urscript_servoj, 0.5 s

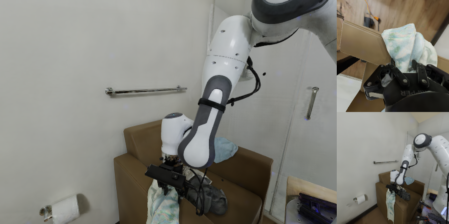R joints -3 33 11 -135 -20 166 103, 482 95 -57, 1 -1 -100, 97 25 0, 57. Camera 196 452 400, 64 -74 -21, -75 -66 0
servoj([-0.0444, 0.5690, 0.1916, -2.3537, -0.3446, 2.8905, 1.7966])
rq_move(88)

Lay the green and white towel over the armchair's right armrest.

servoj([-0.2667, 0.1766, 0.3960, -2.4855, -0.0945, 2.6276, 1.5504])
rq_move(205)
